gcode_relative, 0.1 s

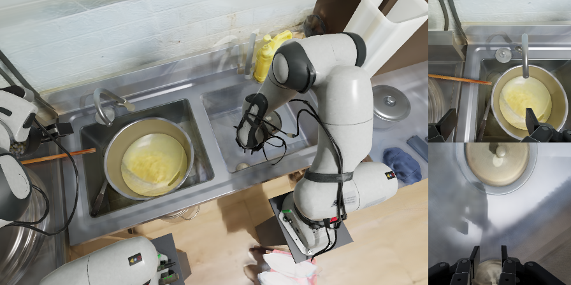R 345 -256 60, -24 2 -97, -62 -78 14, 31. L 351 360 634, 49 0 -87, 1 -100 0, 89. Camera -31 50 1196, 38 -13 -92, -32 -95 0

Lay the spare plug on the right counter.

T1 G91 G1 X-11.3 Y11.0 Z0.7 A0.2 B1.8 C1.6 S32.0
